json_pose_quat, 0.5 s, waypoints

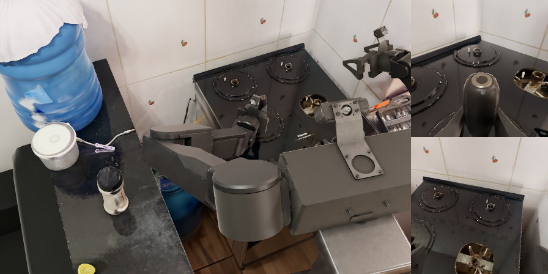R 513 -317 280, 82 39 -42, 43 -90 0, 99. L 527 -31 108, 76 -63 -16, -64 -77 0, 25. Camera -345 353 1148, 60 -13 -79, -22 -97 -1
{"right": {"position": [0.513, -0.317, 0.280], "rotation": [0.121, -0.823, -0.186, -0.524], "gripper": 0.099}, "left": {"position": [0.527, -0.031, 0.108], "rotation": [0.219, 0.717, -0.258, 0.610], "gripper": 0.025}}

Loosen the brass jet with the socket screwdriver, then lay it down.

{"right": {"rotation": [0.120, -0.823, -0.186, -0.524]}, "left": {"position": [0.528, -0.033, 0.108], "rotation": [0.193, 0.727, -0.229, 0.618], "gripper": 0.000}}
